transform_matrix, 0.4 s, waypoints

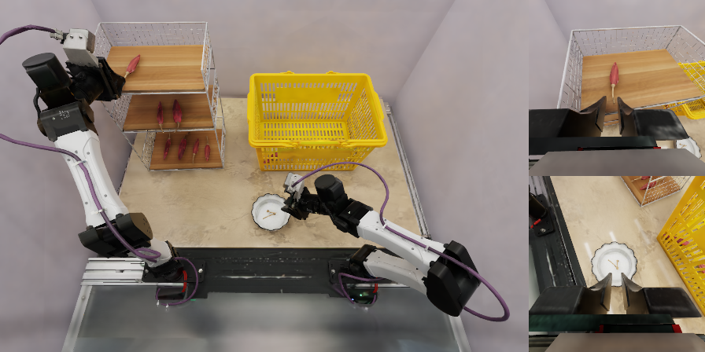R 188 -58 122, 33 81 -49, 93 -38 -1, 21. L 408 402 445, 97 -13 -22, -13 -99 4, 22. Camera -162 17 957, 48 -1 -88, 0 -100 1
right matrix: 0.191 0.926 0.326 0.188 0.453 -0.378 0.807 -0.058 0.871 -0.007 -0.492 0.122; gripper: 0.021
left matrix: 0.227 -0.129 0.965 0.408 0.006 -0.991 -0.134 0.402 0.974 0.036 -0.224 0.445; gripper: 0.022

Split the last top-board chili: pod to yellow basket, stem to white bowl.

right matrix: 0.194 0.925 0.326 0.188 0.454 -0.379 0.806 -0.058 0.869 -0.009 -0.494 0.122; gripper: 0.022
left matrix: 0.214 -0.111 0.971 0.428 -0.005 -0.994 -0.113 0.400 0.977 0.019 -0.213 0.442
